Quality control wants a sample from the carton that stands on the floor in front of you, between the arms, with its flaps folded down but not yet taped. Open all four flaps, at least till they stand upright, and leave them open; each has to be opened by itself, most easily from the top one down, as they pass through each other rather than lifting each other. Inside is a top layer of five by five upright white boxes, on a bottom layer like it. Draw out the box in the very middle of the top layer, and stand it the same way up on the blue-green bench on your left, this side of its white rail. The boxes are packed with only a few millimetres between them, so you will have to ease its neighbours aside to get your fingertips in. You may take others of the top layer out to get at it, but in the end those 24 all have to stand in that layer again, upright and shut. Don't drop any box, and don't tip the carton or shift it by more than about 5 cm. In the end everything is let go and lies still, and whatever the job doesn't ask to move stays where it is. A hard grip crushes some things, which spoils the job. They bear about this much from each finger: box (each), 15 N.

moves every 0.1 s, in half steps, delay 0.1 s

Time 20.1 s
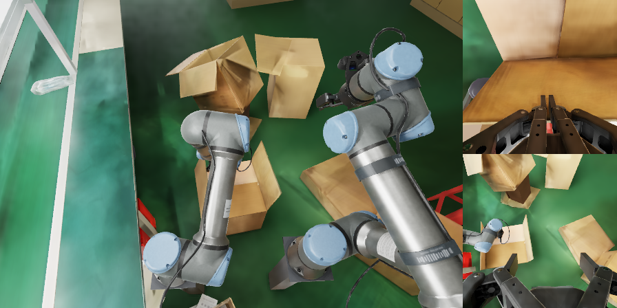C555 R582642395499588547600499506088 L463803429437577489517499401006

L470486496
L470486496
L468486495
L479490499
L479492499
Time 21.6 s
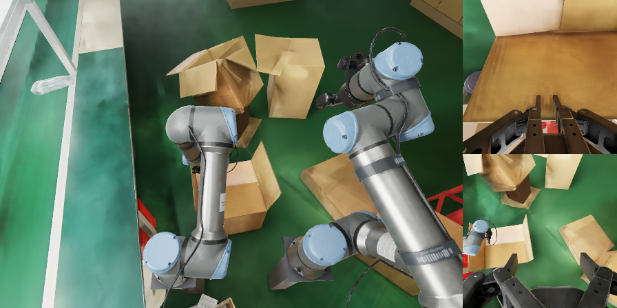C555 R582642395499588547600499506088 L445799425437577489517500401015

L468498493
L468498493
L479500495
L479502495
L477504494
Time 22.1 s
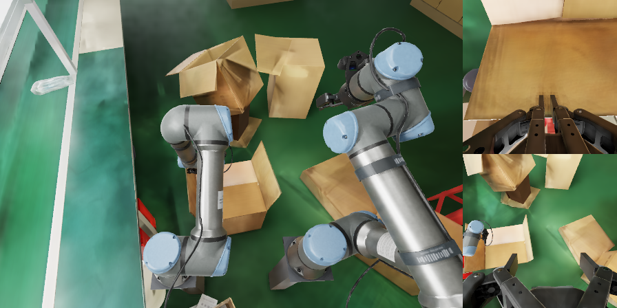C555 R582642395499588547600499506088 L438799424437577489517500401011

L471506492
L475506493
L479504493
L481504494
L483504494
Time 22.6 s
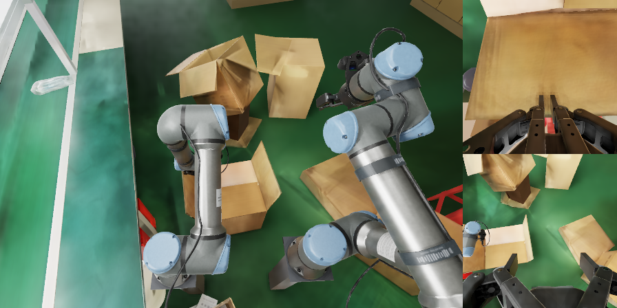C555 R582642395499588547600499506088 L433800423437577489517500401011

L482504496
L484502497
L484502497
L491502497
L483486494
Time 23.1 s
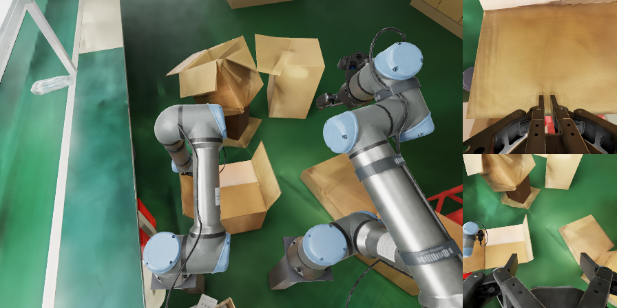C555 R582642395499588547600499506088 L429800422437577489517500401011

L473470493
L476472496
L489486501
hold
hold
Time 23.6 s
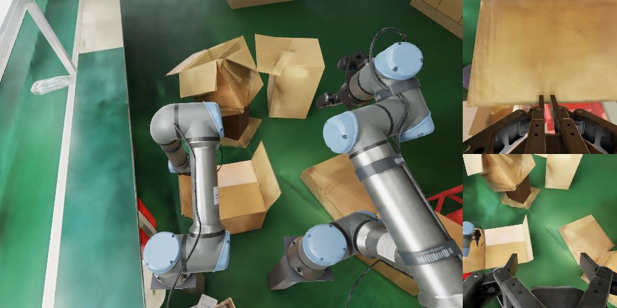C555 R582642395499588547600499506088 L426797421437576489517500401011

L503500503499502497500
L511510504496506494500
L523522508491514490500
L537534510487520487500
L549546512483528482500
L561556514481536476500
L571562516477542473500
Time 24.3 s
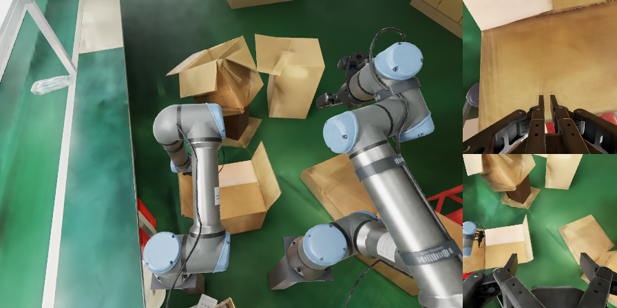C555 R582642395499588547600499506088 L433803423443582491502490401011

L579566516478548471500
L587568517477552469500
L592570515477556469500
L599570515479560469500
L600568509481562468500
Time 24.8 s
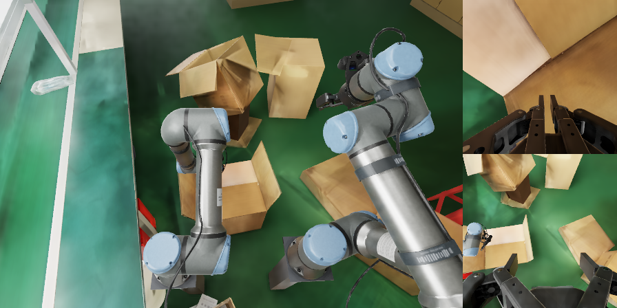C555 R582642395499588547600499506088 L452818427461592495459477412011

L600566509484562467500
L602562505485562470500
L598556504489562471500
L595550501492558474500
L587544498494554475500
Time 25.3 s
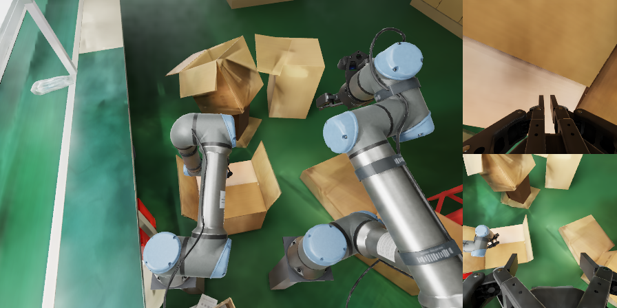C555 R582642395499588547600499506088 L475832429483598498417484446011

L580540496495548477500
L567532495496542480500
L556526496497534484500
L541518497499526489500
L527512496500516494500
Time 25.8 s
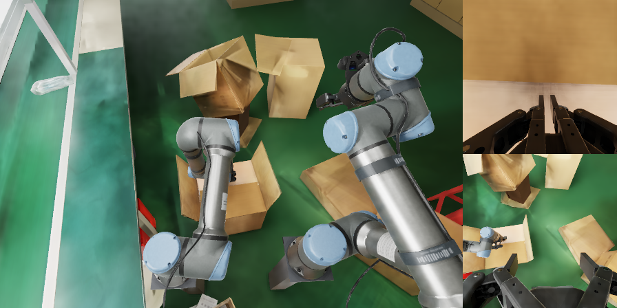C555 R582642395499588547600499506088 L491839429498600498402498478011

L511508498499506496500
L503504497
L499504497
hold
hold
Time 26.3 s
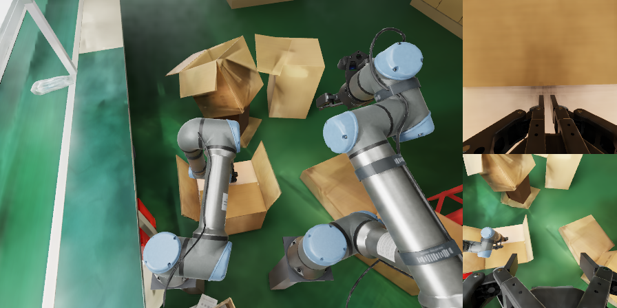C555 R582642395499588547600499506088 L494840429501600498402500483011

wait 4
L501510496
L503520492
L504524493
L504520495
L504512495
L503504492
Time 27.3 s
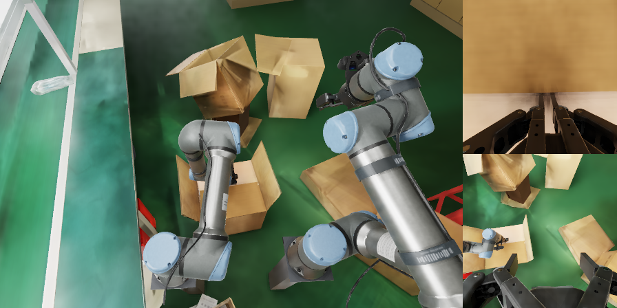C555 R582642395499588547600499506088 L494844427501600498402500483011

L503500491
L502500488
L504498489
L504498489
L503488491
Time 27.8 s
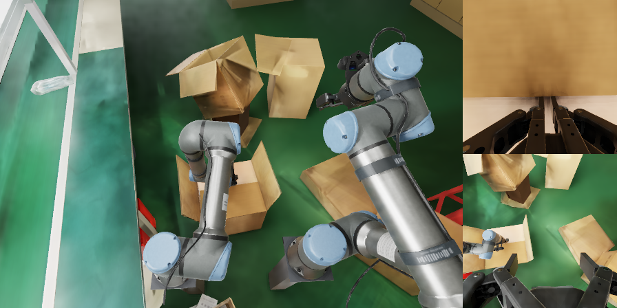C555 R582642395499588547600499506088 L494845426501600498402500482011

L503482491
L503468491
L504460489
L505450487
L505448485
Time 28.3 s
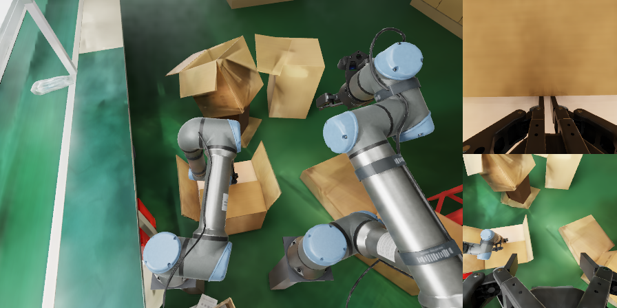C555 R582642395499588547600499506088 L494838426501600499402500482011

L501468496484500499500
L499488508468500495500
L500514513460500493500
L499520515465500492500
L498524506472500495500
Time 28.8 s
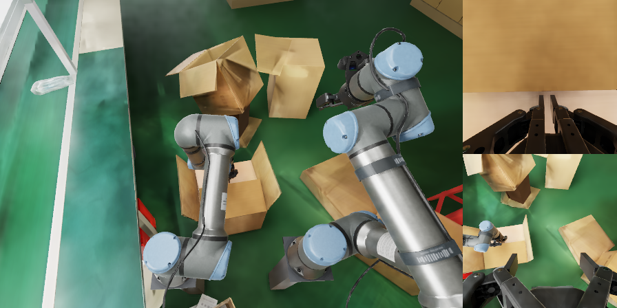C555 R582642395499588547600499506088 L494834426503598480402500482011

L498518499472500495500
L500514494468500495500
L503498484468500493500
L507482475470500494500
L508454465472500495500
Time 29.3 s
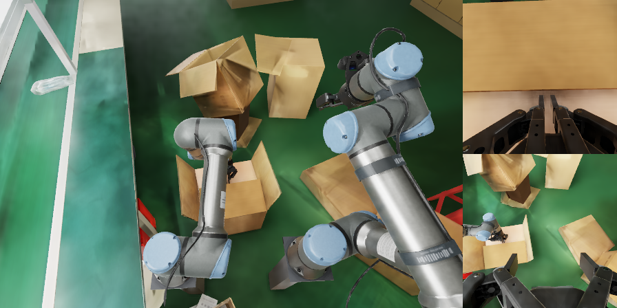C555 R582642395499588547600499506088 L494837425508590456402500482011

L508434471470500494500
L510422457470500494500
L510420451472500495500
L514416439484500499500
L515414431
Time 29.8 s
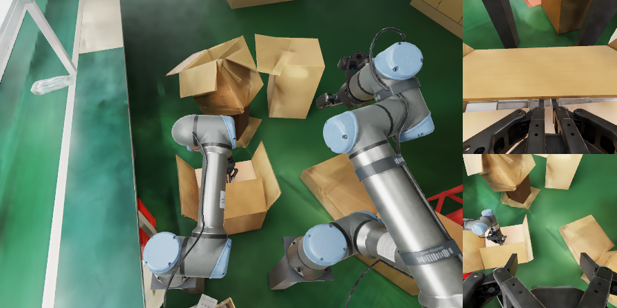C555 R582642395499588547600499506088 L496822415511577437402500482011

L518420424
L518426422
L514450439
L510468459
L507484473
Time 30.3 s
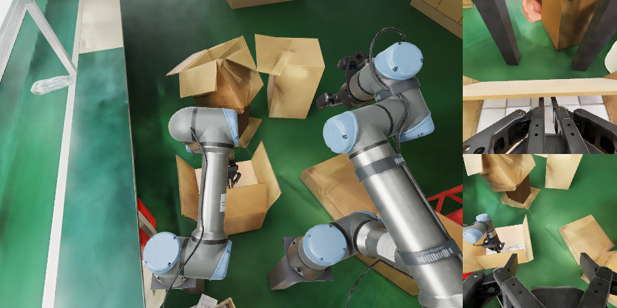C555 R582642395499588547600499506088 L500807399511576436402500482011

L507482473
L507484473
L507484473
L508486475
L508486475
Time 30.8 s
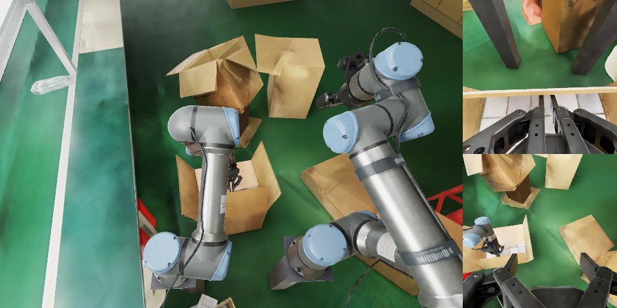C555 R582642395499588547600499506088 L501804392511576436402500482011

L507488473
L506488470
L506490470
L508490471
L508490469
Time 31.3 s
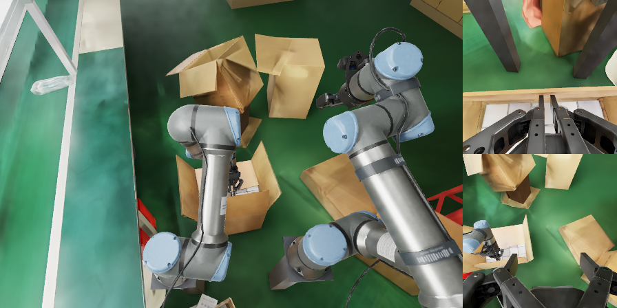C555 R582642395499588547600499506088 L502801385511576436402500482011

L507490473
L507492473
L507494473
L508494469
L508496469
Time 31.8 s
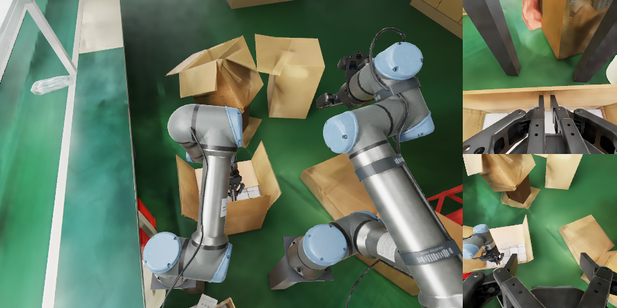C555 R582642395499588547600499506088 L504800379511576436402500482011

L508496469
L508496469
L508496471
L506498470
L506502470
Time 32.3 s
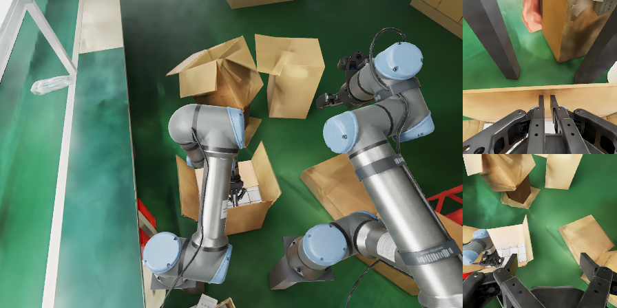C555 R582642395499588547600499506088 L505799371511576436402500482011

L507502468
L508504469
L508504469
L508504469
L506504470
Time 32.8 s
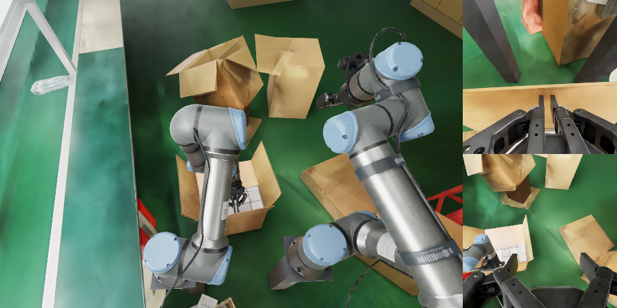C555 R582642395499588547600499506088 L507800364511576436402500482011

L506506470
L507508473
L508510471
L507510475
L504508476
